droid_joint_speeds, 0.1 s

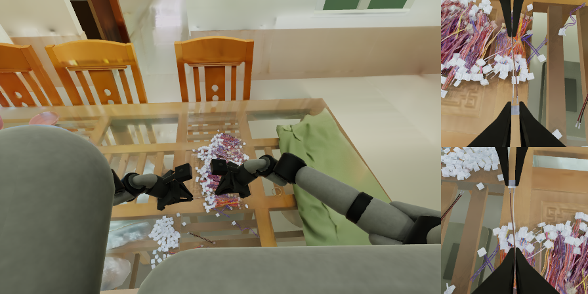R joints -12 29 -43 -101 -13 18 -60, 429 59 65, -10 70 -71, 99 14 0, 1. L joints -16 65 -46 -104 15 -1 -43, 412 151 63, 10 -70 -71, -99 -14 0, 8. Torso joints 687. Base. Camera 63 58 654, 69 -1 -73, -2 -100 0

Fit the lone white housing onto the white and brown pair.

[0.00, 0.00, 0.00, 0.00, 0.00, 0.01, 0.00, 1.00, 0.00, -0.03, 0.00, 0.00, -0.02, 0.00, 0.00, 1.00, 0.000, 0.000, 0.000, 0.00]
